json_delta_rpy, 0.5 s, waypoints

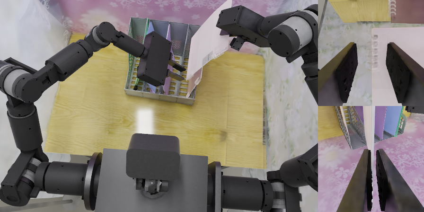R 448 -176 544, 42 37 -83, 7 90 43, 4. L 384 -61 365, -9 -77 -63, 100 -9 -3, 28. Camera -12 -12 1239, 30 2 -95, 8 -100 1

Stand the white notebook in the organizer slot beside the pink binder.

{"right": {"grip": 0.00}, "left": {"position": {"x": -14.0, "y": 93.2, "z": 50.1}, "rotation": {"roll": 10.9, "pitch": -1.0, "yaw": -0.6}}}
